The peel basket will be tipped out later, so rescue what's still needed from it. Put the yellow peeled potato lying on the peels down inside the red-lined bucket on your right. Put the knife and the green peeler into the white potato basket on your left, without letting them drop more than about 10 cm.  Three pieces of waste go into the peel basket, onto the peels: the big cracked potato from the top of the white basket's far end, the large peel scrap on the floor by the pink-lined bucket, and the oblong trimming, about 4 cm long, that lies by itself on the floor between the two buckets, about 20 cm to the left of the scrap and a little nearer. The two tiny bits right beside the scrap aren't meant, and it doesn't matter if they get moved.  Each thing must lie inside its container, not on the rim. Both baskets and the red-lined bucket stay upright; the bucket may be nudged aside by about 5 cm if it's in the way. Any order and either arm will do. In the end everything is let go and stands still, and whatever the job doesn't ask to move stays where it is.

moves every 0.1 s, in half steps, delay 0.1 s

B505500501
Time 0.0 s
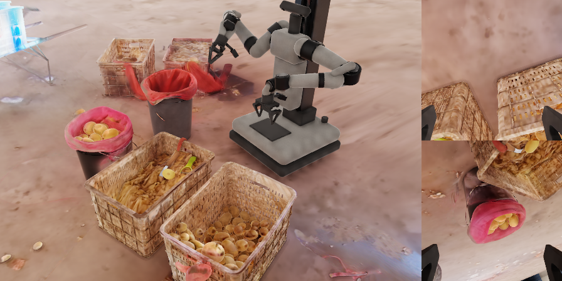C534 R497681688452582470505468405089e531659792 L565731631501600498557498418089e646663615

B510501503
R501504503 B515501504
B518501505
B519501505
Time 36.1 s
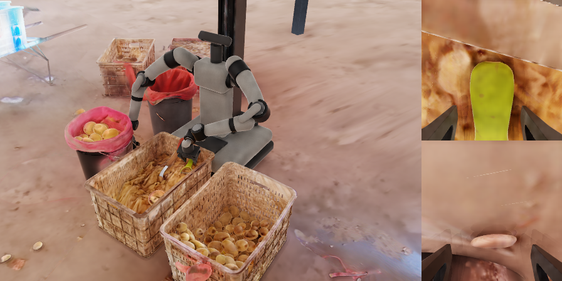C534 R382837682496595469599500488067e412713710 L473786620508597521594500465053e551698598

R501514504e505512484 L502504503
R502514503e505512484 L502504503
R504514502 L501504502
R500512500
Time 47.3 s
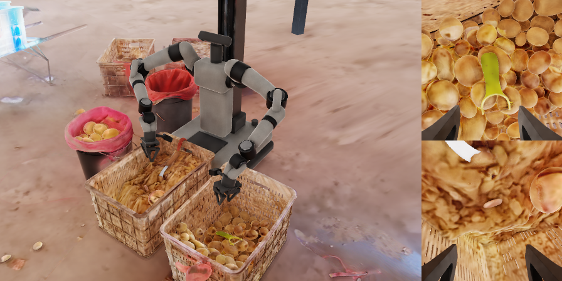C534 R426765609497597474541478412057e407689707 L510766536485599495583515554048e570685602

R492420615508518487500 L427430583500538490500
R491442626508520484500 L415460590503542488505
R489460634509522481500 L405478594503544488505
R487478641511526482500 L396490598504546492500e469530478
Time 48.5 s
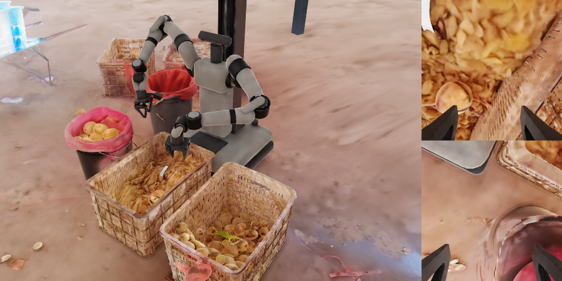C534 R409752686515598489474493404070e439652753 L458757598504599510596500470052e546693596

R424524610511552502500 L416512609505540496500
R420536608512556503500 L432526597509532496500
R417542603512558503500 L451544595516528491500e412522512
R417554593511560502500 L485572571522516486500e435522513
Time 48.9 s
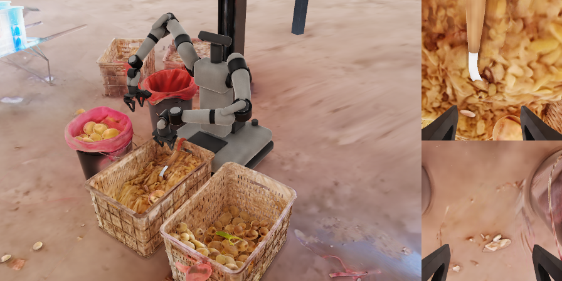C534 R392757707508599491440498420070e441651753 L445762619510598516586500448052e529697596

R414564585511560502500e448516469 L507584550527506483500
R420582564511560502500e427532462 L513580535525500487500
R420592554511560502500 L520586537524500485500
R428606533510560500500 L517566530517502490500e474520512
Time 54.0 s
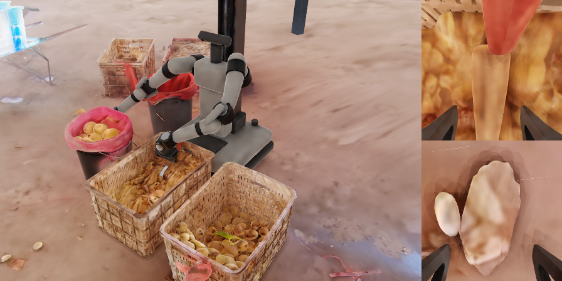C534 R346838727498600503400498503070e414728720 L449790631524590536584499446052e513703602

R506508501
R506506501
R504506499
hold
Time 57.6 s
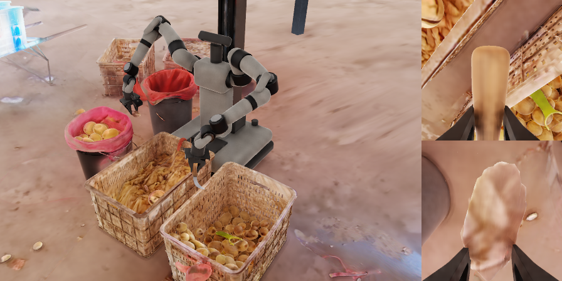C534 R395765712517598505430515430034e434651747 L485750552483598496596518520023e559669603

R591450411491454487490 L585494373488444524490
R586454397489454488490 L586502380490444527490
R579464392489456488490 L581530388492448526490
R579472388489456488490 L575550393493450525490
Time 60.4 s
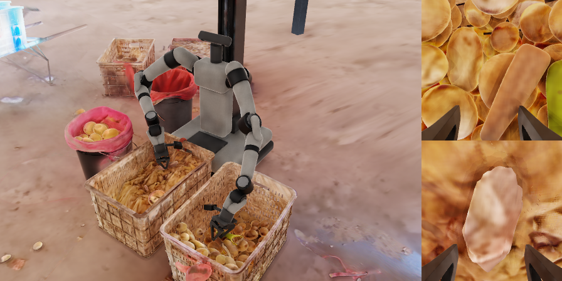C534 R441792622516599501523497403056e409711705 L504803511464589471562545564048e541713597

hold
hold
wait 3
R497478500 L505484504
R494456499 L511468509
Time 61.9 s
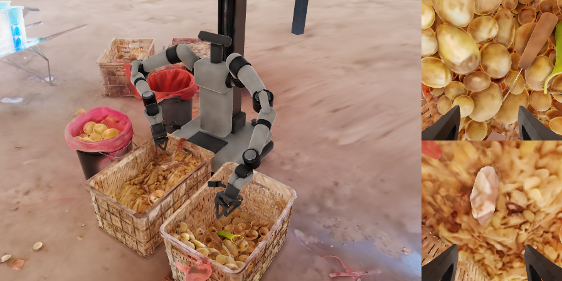C534 R441761620516599500525496403056e406697707 L507764508465589472562545564048e554686597

R497500502 L494470492e508498501
R497500502e500484497 L502494499
Re500484497 L505516506
R493502498 L502514506
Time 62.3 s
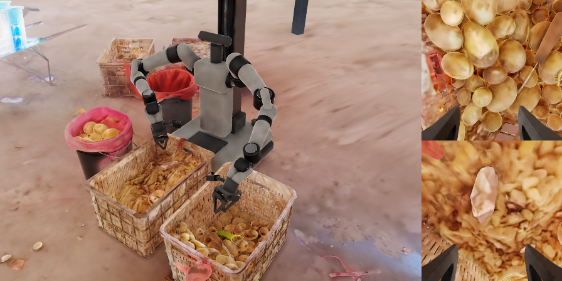C534 R441760620516599500526496403056e406696707 L506758506463588471561547564048e554684597

R494504499 L501512504
R497504500 L501510504
L501506502
hold
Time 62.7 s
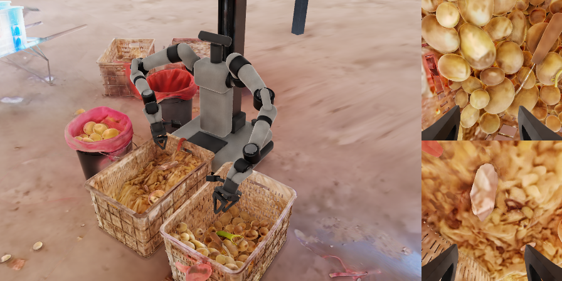C534 R440760620516599500524496403056e406695707 L506759507464589471562546563048e555684597

hold
hold
hold
hold
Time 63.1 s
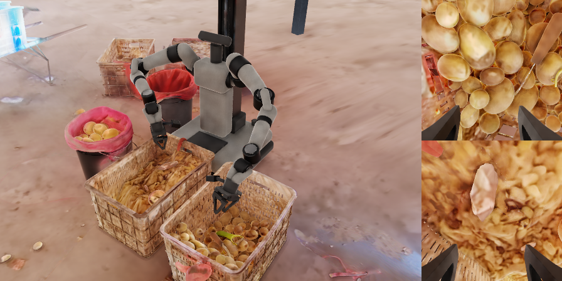C534 R440760620516599500524496403056e406695707 L506759506464589471562546564048e555684597

hold
hold
hold
hold
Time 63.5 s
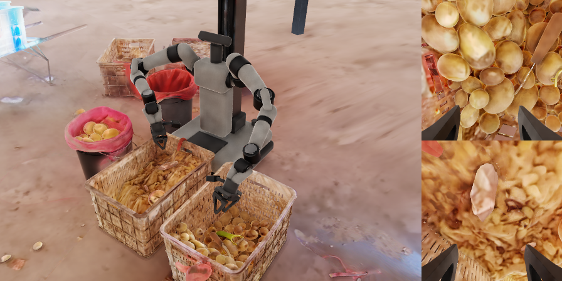C534 R440760620516599500524496403056e406695707 L506759506464589471562546564048e555684597

hold
hold
hold
hold
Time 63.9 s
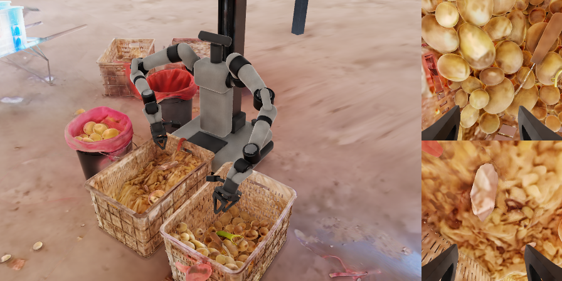C534 R440760620516599500524496403056e406695707 L506759506464589471562546564048e555684597

hold
hold
hold
hold
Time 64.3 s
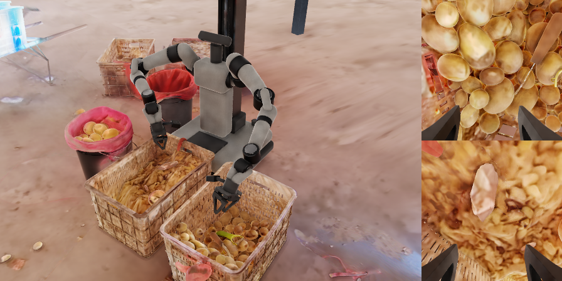C534 R440760620516599500524496403056e406695707 L506759506464589471562546564048e555684597

done
